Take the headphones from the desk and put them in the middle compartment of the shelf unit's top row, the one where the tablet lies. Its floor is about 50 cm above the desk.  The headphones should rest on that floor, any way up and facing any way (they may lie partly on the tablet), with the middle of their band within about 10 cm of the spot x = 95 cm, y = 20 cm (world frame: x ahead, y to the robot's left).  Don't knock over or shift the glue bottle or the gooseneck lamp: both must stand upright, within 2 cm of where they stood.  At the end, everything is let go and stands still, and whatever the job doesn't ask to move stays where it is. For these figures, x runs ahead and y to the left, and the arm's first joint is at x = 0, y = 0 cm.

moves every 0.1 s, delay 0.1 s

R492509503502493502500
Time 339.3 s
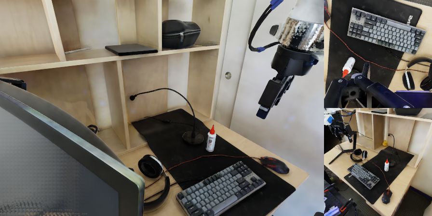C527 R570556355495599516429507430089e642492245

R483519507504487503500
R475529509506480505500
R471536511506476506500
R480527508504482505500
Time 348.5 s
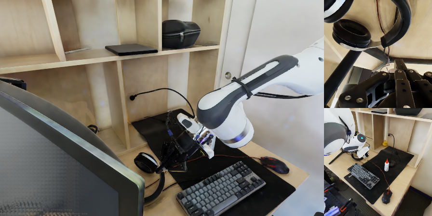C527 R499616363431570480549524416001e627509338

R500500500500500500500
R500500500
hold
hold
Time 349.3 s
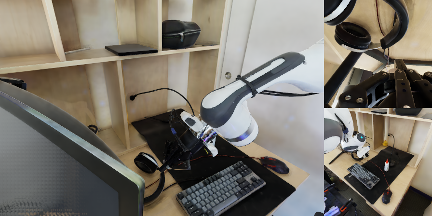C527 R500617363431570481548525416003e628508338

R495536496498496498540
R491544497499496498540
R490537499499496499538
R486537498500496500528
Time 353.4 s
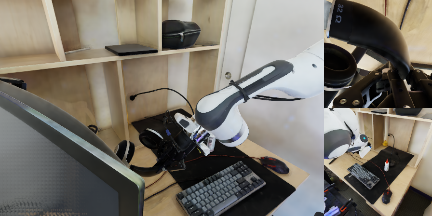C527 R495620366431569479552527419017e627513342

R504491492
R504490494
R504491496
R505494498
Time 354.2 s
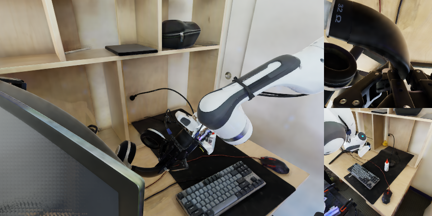C527 R497618364433572480552525419017e627509339

R498500501
R498500501
R498500501
R498500501
R498500501
R498500501
R498500501
R497478502500504503490
R497456503500508504490
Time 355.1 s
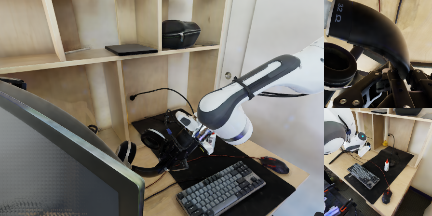C527 R497617364433571480551525418017e628508338

R497436504501512505490
R501428504502514504490
R504429504503515502490
R506433503503516500490
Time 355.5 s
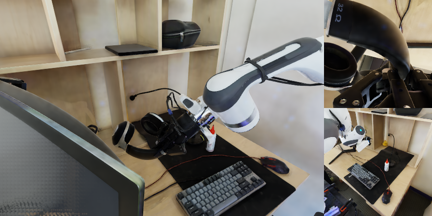C527 R494593366424564487540529413017e634503331

R504436504503516499490
R503438505503517499490
R501438507504517499490
R499439509504517500490
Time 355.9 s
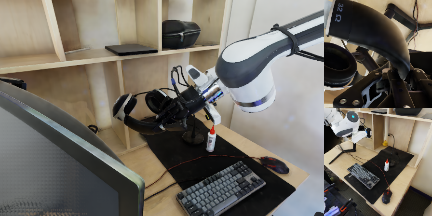C527 R493569367421561498526531409017e639495318

R496439511504518500490
R494439514503518500490
R490437518503518501490
R487435521504518501490
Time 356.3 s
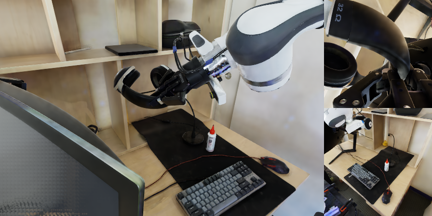C527 R492548369419558511511534407017e639489305

R482436524504518501490
R478436526504517501490
R470441531504517501490
R464445536504516501490
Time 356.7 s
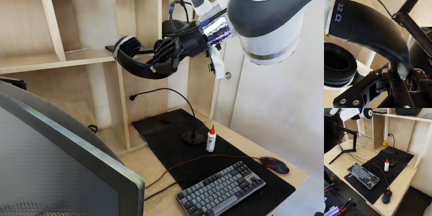C527 R487526373419554525495537407017e633484295

R459461539504514500490
R456475541504512499490
R454485541504510499490
R464492533503508499490
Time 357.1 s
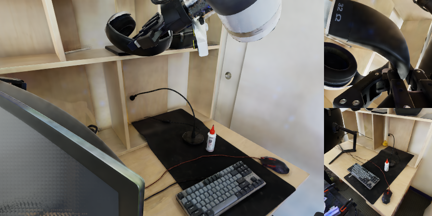C527 R477515381421551534485539409017e620482291

R463494533503506500490
R461493533503505501490
R457492537504504501490
R464491531505503500490
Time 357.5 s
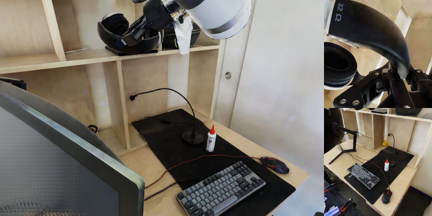C527 R468515388422551537480537409017e605483291

R462492533506503499490
R460492535506503500490
R459492541506504500490
R467494537505504499490
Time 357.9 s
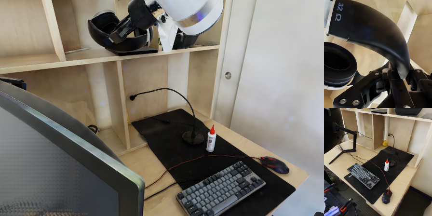C527 R458513394422549539478537410017e591486290

R466496539505503499490
R464497540505503500490
R461496544505503501490
R468496538505502500490
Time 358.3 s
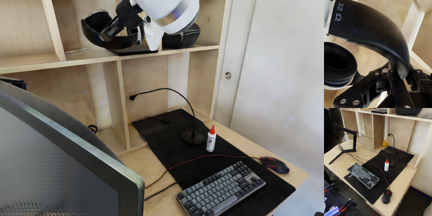C527 R450514402423548541476538411017e578492292

R468498540504502500490
R466499542
R464499546501502501490
R470499539
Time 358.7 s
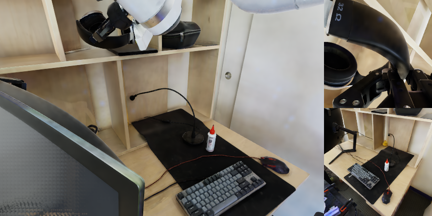C527 R442515411423549541477539411017e568500298

R472507537498502501490
R473512532496503501490
R475513529494503502490
R478512527495503502490
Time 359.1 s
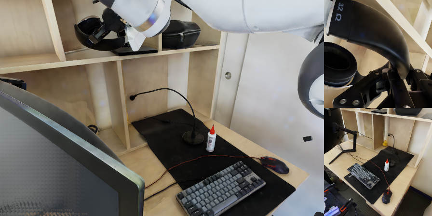C527 R436519418424551539476534409017e562510307

R481509523496502502490
R485510517495502501490
R488512513495502501490
R490513510495502501490
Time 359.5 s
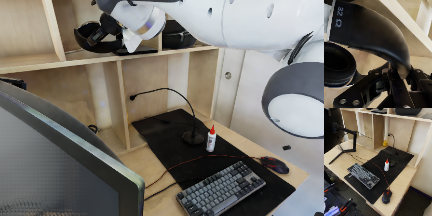C527 R433521423423553537475529408017e559517314

R492514508495502501490
R493514507495502500490
R494514507495502500490
R494514506495502500490
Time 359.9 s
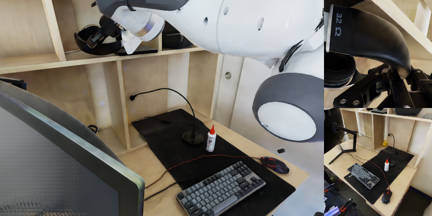C527 R432524423424554535475525406017e558521316

R494512505496502500490
R495509505498502501490
R495507504
R495507504
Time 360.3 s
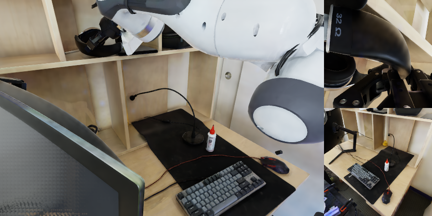C527 R432525424424555534475523406017e558522318

R496506504
R496506504
R496506504
R496505503
R497504503
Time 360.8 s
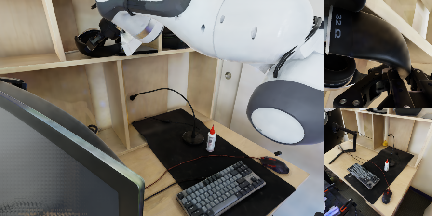C527 R431526424424555534474522406017e558523318

R499503502
R500503502
R500503501
R501503501
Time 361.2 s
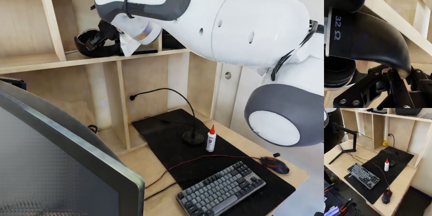C527 R431526425424555535473522406017e557524319

R501502501
R501502501
R501502501
R501502501
R501502501
R501502501
R501502501
R501502501
R501502501
hold
R501501501500500499540
R501501501500500499540
R501500501500500499540
